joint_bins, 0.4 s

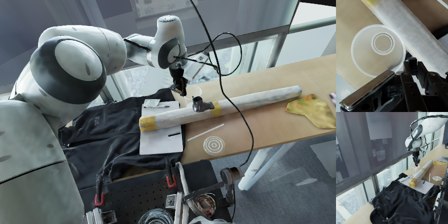R joints 16 60 -45 -85 43 125 -89, 651 -243 160, -7 -7 -100, -75 66 1, 17. Camera 44 -160 829, 61 0 -79, -16 -98 -12

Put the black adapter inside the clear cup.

112 143 128 158 130 117 130 0
